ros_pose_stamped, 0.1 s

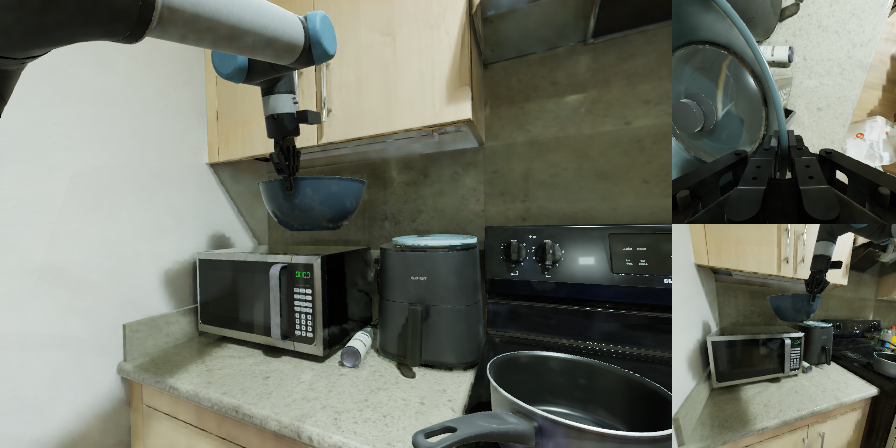R 668 95 402, 24 3 -97, -96 -11 -24, 6. Camera 5 -292 308, 92 38 0, 38 -92 -3
pose: {position: {x: 0.6676, y: 0.0955, z: 0.4025}, orientation: {x: -0.742, y: 0.660, z: -0.081, w: 0.092}}
gripper: {position: 0.0060}

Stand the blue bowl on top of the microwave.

pose: {position: {x: 0.7360, y: 0.1608, z: 0.3747}, orientation: {x: -0.754, y: 0.646, z: -0.079, w: 0.093}}
gripper: {position: 0.0001}
